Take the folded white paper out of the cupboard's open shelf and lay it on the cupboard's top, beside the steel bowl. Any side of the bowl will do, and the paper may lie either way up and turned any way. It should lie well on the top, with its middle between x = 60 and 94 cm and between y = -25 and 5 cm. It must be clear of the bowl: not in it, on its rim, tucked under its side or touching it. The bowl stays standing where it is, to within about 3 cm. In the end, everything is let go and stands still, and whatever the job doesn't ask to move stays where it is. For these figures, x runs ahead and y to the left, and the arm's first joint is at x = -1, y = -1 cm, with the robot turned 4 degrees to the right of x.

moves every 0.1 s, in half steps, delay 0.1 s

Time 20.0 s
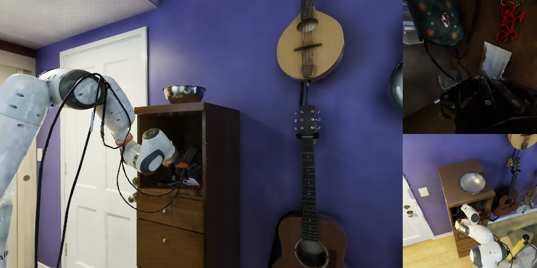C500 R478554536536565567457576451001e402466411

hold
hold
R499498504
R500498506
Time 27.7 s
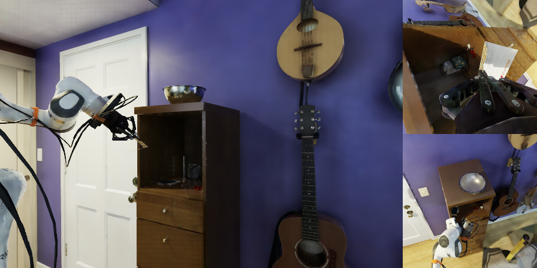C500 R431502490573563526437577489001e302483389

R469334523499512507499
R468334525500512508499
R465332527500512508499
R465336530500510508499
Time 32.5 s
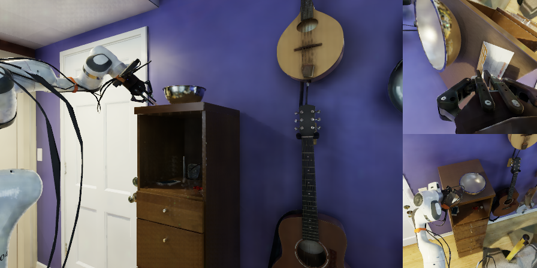C500 R439461529573567514433574499017e337471426

R503488500499502496506
R504488499
R504488499
R504488499
R506490497
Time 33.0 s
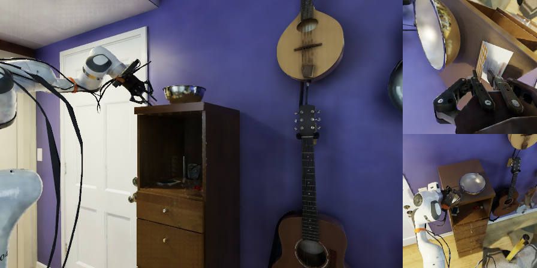C500 R439461529573567514433574499028e336471426

R506492497
R504496496
hold
R483486495
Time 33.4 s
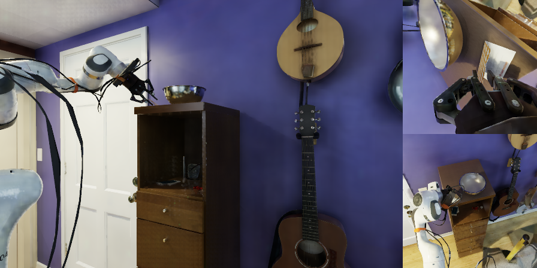C500 R439460529574566514434575500028e337471427

R466472492
R438448487500500500528
R415428482501500501528
R417434473501500501540
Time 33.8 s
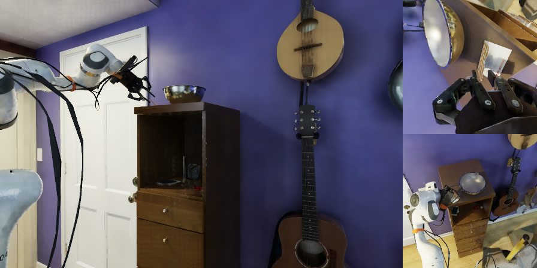C500 R435455529575565513435576499035e336471427

R429450470503502503540
R449470470501502504538
R466484472503502506529
R476492476503502506520
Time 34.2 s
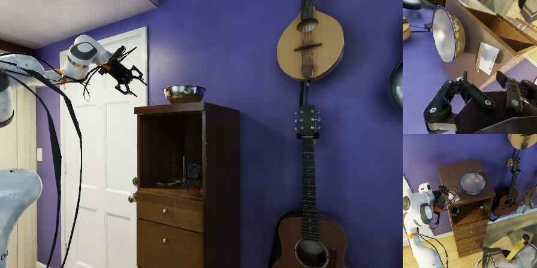C500 R425447525576564513436577498070e335470425

R480494478503502506512
R480496481503502506500
R478496482503502506500
R478496482503500506500
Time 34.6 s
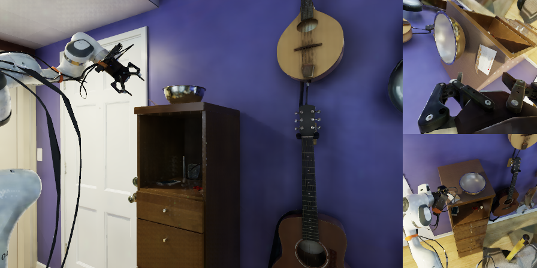C500 R422445523576564513436576498086e334470423

R480496483503500506500
R484500485503500506500
R488502489503500506500
R493506490503502506500
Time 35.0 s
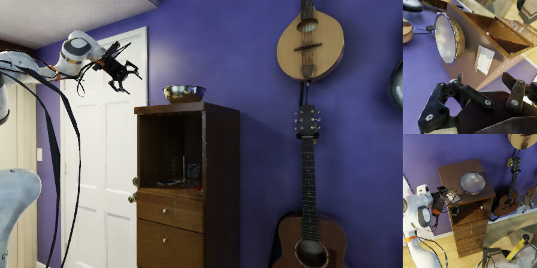C500 R420444522576564513436577498086e333470422

R496506490503502506500
R496506490503502506500
R496506493503502506500
R496506493
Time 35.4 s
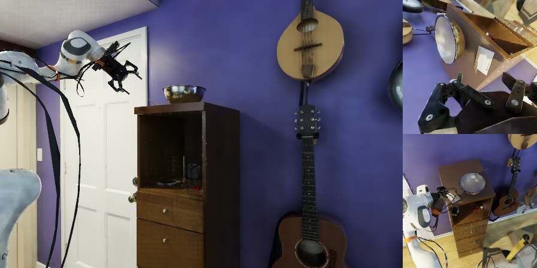C500 R420444522576564513435576499086e333470422

R496506496
R499504499
R500504500
hold
